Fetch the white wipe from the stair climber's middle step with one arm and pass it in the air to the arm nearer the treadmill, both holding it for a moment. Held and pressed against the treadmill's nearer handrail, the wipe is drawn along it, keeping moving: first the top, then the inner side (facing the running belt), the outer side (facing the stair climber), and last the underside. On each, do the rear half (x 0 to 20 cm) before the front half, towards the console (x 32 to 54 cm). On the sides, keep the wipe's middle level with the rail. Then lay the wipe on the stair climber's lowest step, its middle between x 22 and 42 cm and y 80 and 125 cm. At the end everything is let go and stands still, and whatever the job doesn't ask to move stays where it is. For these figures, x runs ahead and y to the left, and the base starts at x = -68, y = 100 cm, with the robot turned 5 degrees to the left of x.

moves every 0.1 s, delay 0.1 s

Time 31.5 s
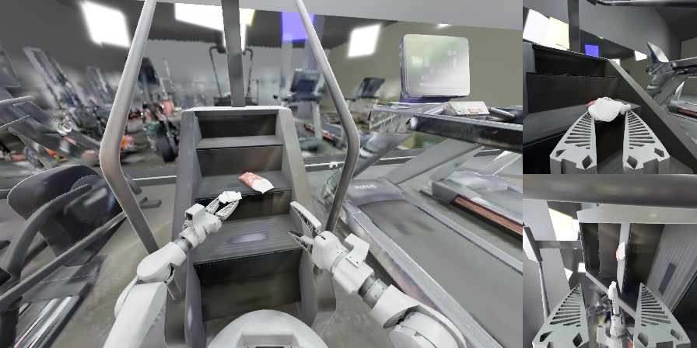C531 R524600344448506585505600496118e596584189 L464611382545500590590499455068e426607220 E500530

L511497480500506501500e496495489
L504499492e498498495
L500500498
hold
hold
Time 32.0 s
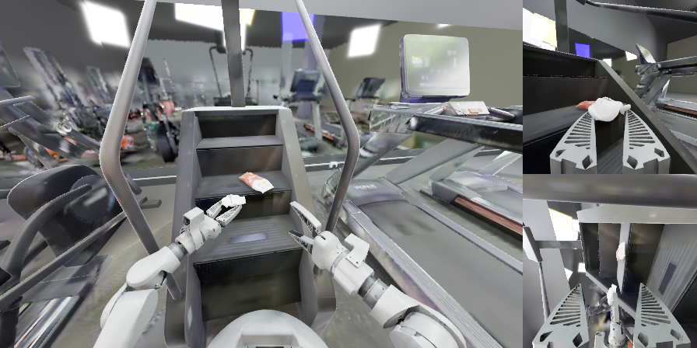C531 R524600344448506585505600496118e596585190 L469610375551500586586500449068e424605215 E500530

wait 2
R499501502e499503502
R496505506500499501500e497509507
R491510513500498503500e495517515
R486513520500497504500e492525523
R480512526501496504500e490530531
R474512531501495504500e488533539
R467511535502494504500e486534547
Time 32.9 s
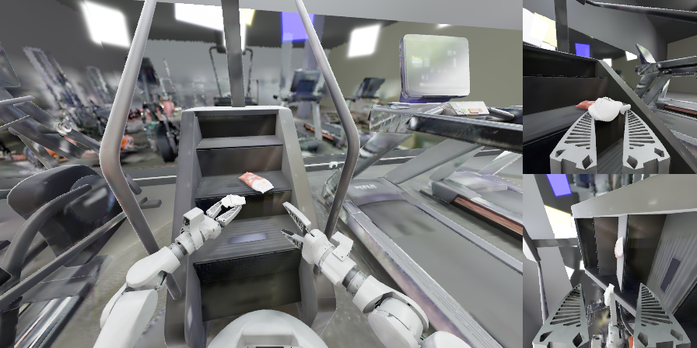C531 R517607351444504582500600495118e593594200 L469610375551500586586500449068e424605215 E500530

R460507538503492504500e485533554
R453502540503490504500e485531561
R449496540503489503500e485526565
R447493537504488502500e485520567
R447490534504488501500e486513566
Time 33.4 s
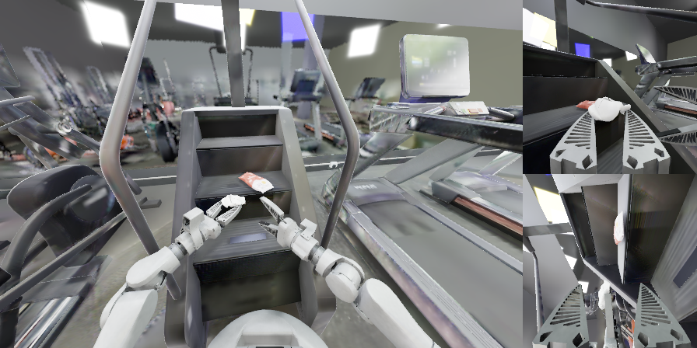C531 R494613367431499572495600496118e586608225 L469610375551500586586500449068e424605215 E500530

R449488531504489499500e487507564
R454486527505489498500e488502559
R460487522504490498500e490499552
R467488518503492498500e492496543
R476489513503494498500e494496533
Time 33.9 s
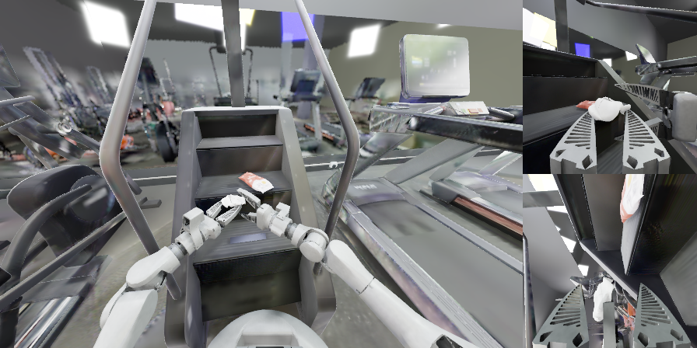C531 R471610377418498558498600500118e580611252 L469610375551500586586500449068e424605215 E500530

R486492508502496499500e496497520
R493495504e498499509
R497498501
R498499500
R498499499
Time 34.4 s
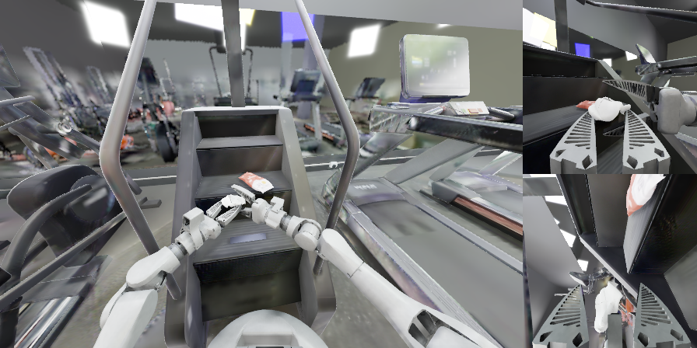C531 R467608380416498554499600502118e579610259 L469610375551500586586500449068e424605215 E500530

R497498499
R497498499
R498498500
hold
hold
hold
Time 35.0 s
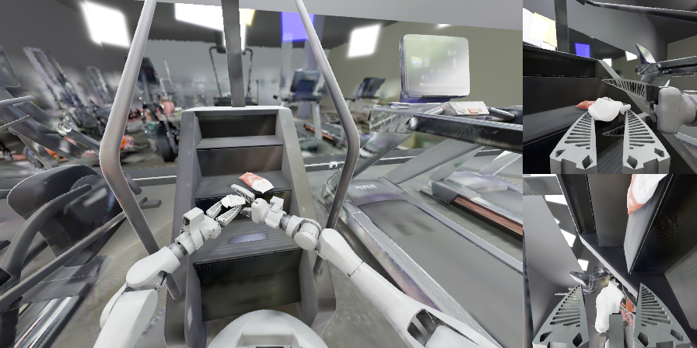C531 R466608380416498554499600503118e579610260 L469610375551500586586500449068e424605215 E500530

hold
R500501500500500500460
R500500500500500500460
R500500500500500500460
R500500500500500500460
R500500500500500500460
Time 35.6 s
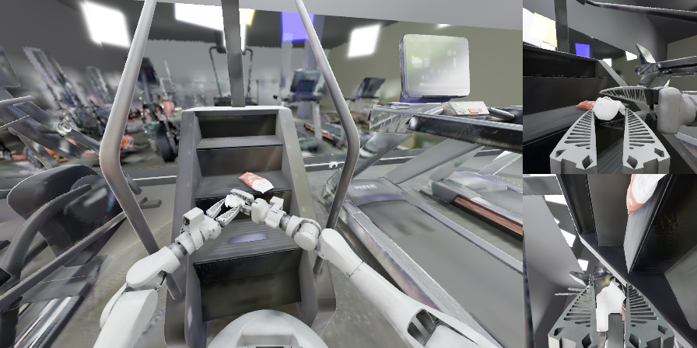C531 R466608380416498554499600502054e579610260 L469610375551500586586500449068e424605215 E500530

R500500500500500500460
R500501500500500500465
R500501500500500500466
R500501500500500500466
R500502499500500499468
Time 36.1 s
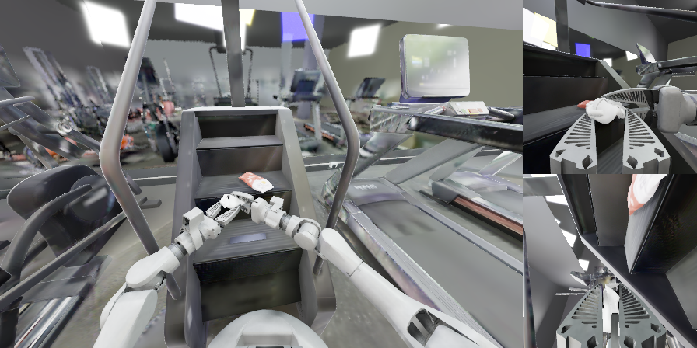C531 R466607380416497554498600503033e579610260 L468610375551500586586500449068e424605215 E500530

R500503499500500499468
R500503500500500499468
R500503500
R500503499
R500503499
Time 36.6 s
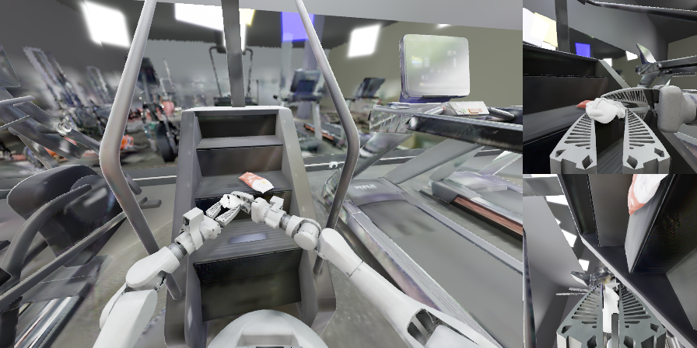C531 R466607380416497554498600503032e579610260 L468611375551500586586500449068e424605215 E500530

R500503499
R500503499
R500504500
R500504500
R500503499
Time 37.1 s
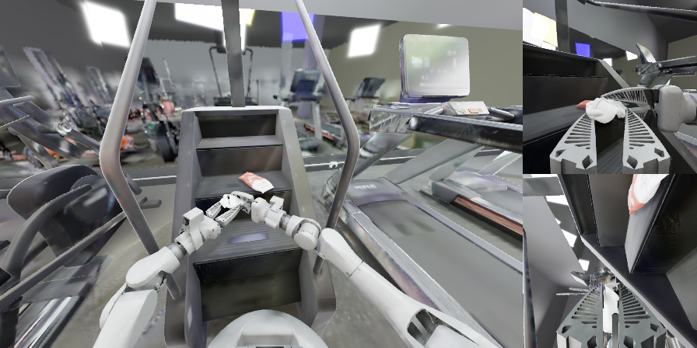C531 R466607380416497554498600503032e579610260 L468611375551500586586500449068e424605215 E500530

R500503499
R500504499 L501499500500500500495
R500504499 L501499500500500500495
R500504499 L501499500500500500495
R500504499 L501499500500500500495
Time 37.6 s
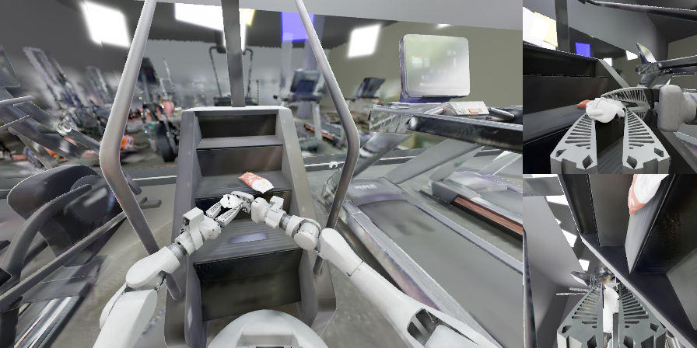C531 R466607380416497554498600503032e579610260 L468611375551501586586500449066e424605215 E500530

R500504499 L501498500500500500495
R500504499 L501498500501500500495
R500504499 L501498500501500500508
R500504499 L500498500
R500504499 L500498500
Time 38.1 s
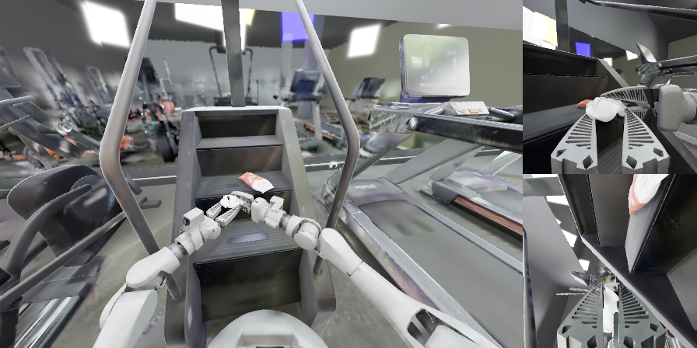C531 R466607380416496554498600503032e579610260 L468611375551501586586500449064e424605215 E500530

R500504499 L501498501
R500504499 L500498501
R500504499 L500498500
R500504499 L500498500
R500504499 L500498500
R500504499 L500498500
R500504499
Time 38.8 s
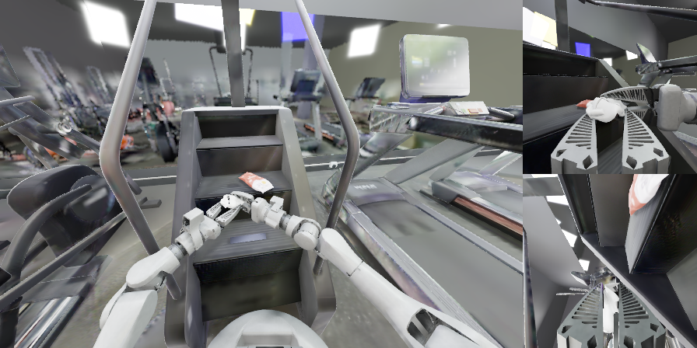C531 R466607380416496554498600503031e579610260 L468611375551501586586500449064e424605215 E500530

R500504499
R500504499
R500505499
R501505500
R500504499
R500504499
R500505499
R500505499
R500505499
R500505499 L500499500500500500540
R500505499 L500499500500500500540
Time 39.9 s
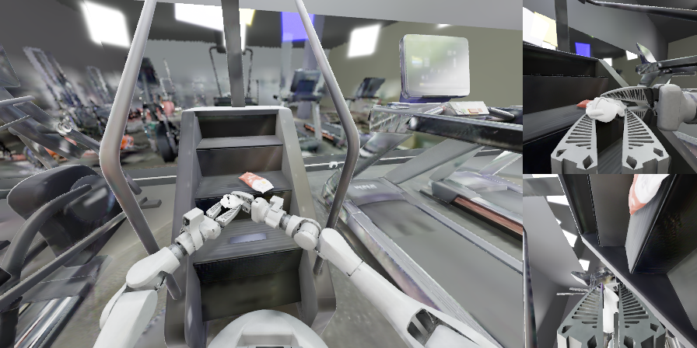C531 R466607380416496554498600503031e579610260 L468611375551500586586500449072e424605215 E500530

R500504499 L500500501500500499531
R501502500500500499471 L499502501500500499512
R501502500500500500472 L499502501499500500505
R501501500500500500472
hold
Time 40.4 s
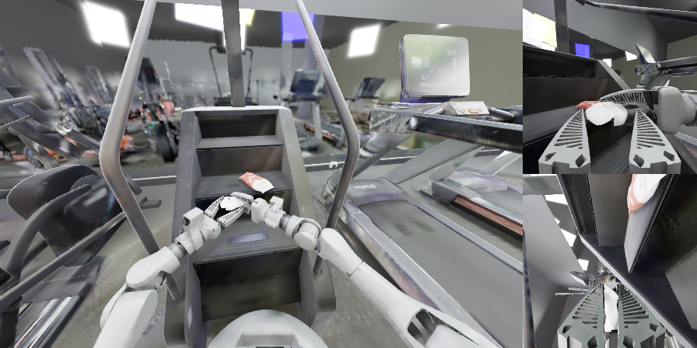C531 R466608380416497553499600503029e579610260 L469610375551500586586500449109e424605215 E500530

hold
hold
hold
hold
hold
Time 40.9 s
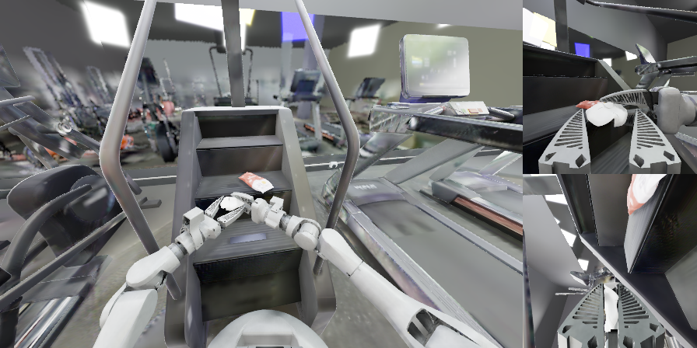C531 R466608380416498553499600503029e579610260 L469610375551500586586500449109e424604214 E500530

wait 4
L490502485e500495486
L469503453500500499500e498480456
L458502425e498465433
L468504432499500501500e499465441
L488505463e500480469
L500502488
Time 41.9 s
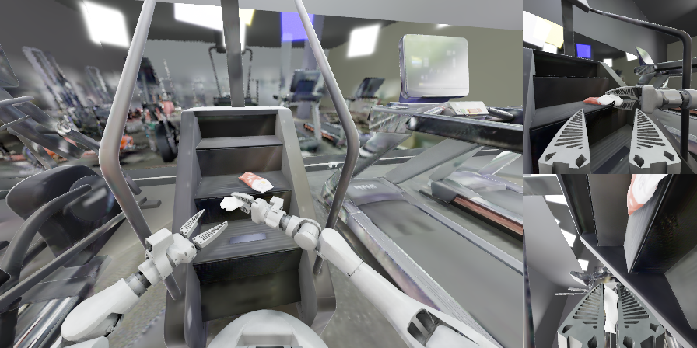C531 R466608380415498553499600503029e579610260 L454611353551501586586499449109e423595196 E500530

L502499497
L502498498
L502498498
L502498499
hold
hold
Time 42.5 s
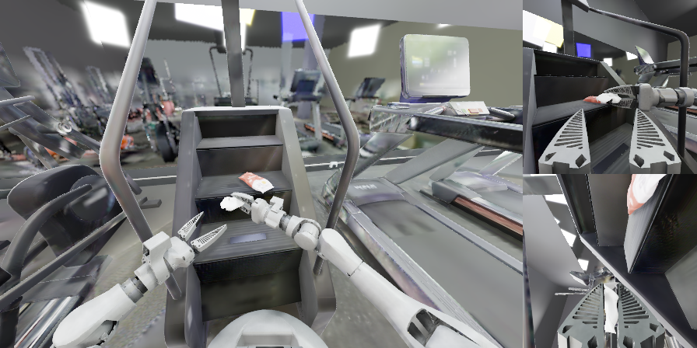C531 R466608380415498553499600503029e579610260 L454611351551501586586500449109e423593194 E500530

hold
R499499500e499500499
R498496499502500498490e499500500
R496492497506499495490e499500501
R495488497509499492490e499500503
R494484496511499490490e499499504
R494479497513499488490e499499505
R496476499516499486490e499499506
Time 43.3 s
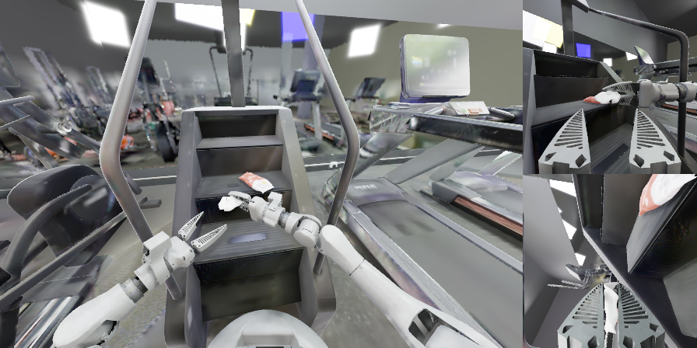C531 R464604378415502552512598516029e579610260 L454611351551501586586500449109e423593194 E500530

R500472503518501485490e499498508
R505469507520503483490e499498507
R511464512522505482490e498498508
R517458517523508481490e498498509
R525452521524511481490e499498509
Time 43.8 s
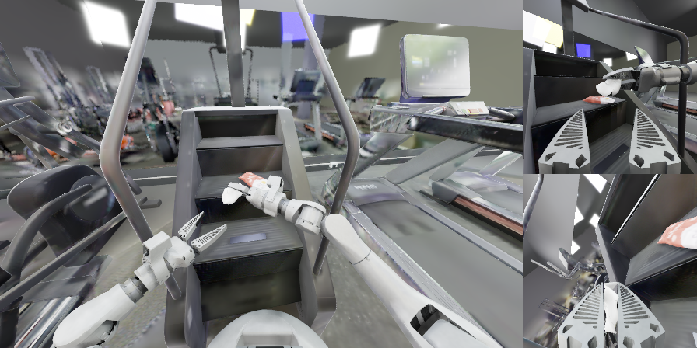C531 R467592381419510558542579545029e578609263 L454611351551501586586500449109e423593194 E500530

R534442523526514482490e499498509
R543433524526516483490e499498508
R552423522526519484490e498497509
R561413518527522485490e499497510
R569405509527524488490e499497509
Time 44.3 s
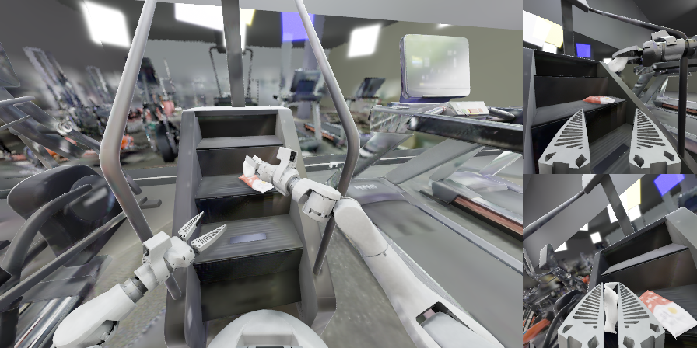C531 R490562394443501582577536553028e578608267 L454611351551501586586500449109e423593194 E500530

R576399499527526491490e499497509
R581396486526528493490e499497509
R585396472525528496490e498497510
R588398458525528499490e499497509
R587405445524527501490e499497508
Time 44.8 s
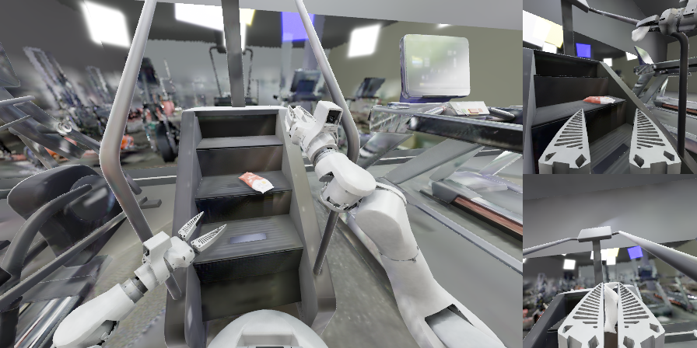C531 R532513390486465593598506517028e578607270 L454611351551501586586500449109e423593194 E500530

R584415435522526502490e499497508
R580426427521525504490e499497508
R574438423519522506490e499497507
R567450424517520507490e499497507
R558462427516518507490e499498506
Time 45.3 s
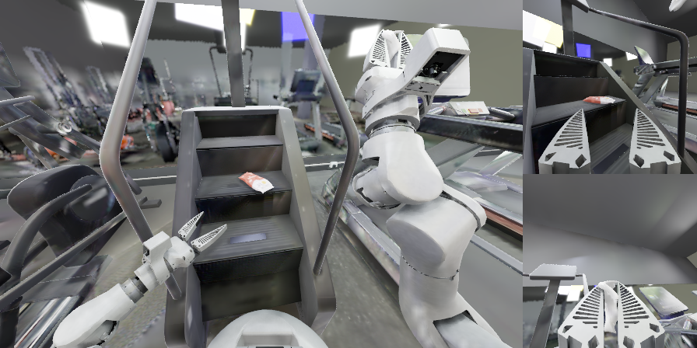C531 R574475356527436572596513476028e578606273 L454611351551501586586500449109e423593194 E500530

R548472435514515506490e500499503
R538480445511511505490e500499503
R527487459508508504490e500499503
R516494475504505503490e499499502
R507497490502502501490e499499502
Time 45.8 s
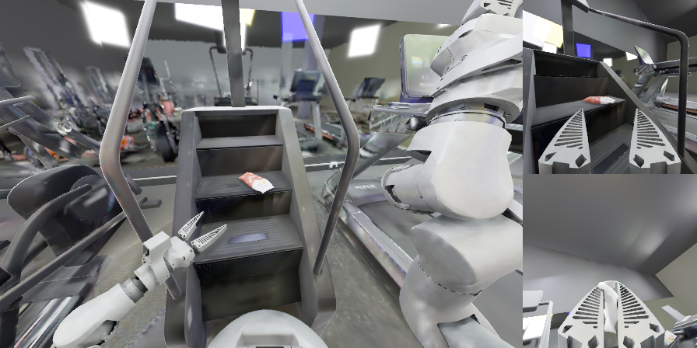C531 R594464330546427551588527460028e578605274 L454611351551501586586500449109e423593194 E500530

R503498496
R502499498
hold
hold
hold
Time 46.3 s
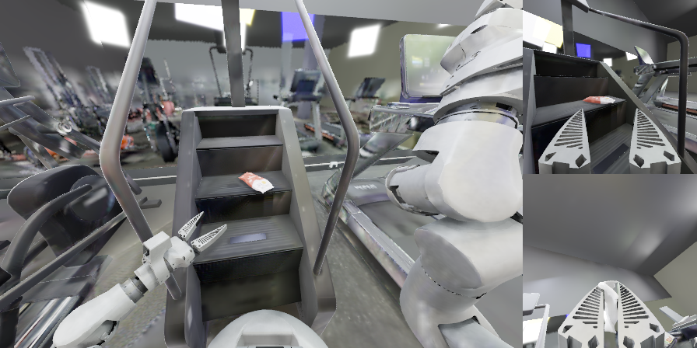C531 R595464328547427550587528460028e578605274 L454611351551501586586500449109e424593194 E500530

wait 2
B500496505
B497492511
B495488516
B492486519
B490484520
B489483520
B489483520
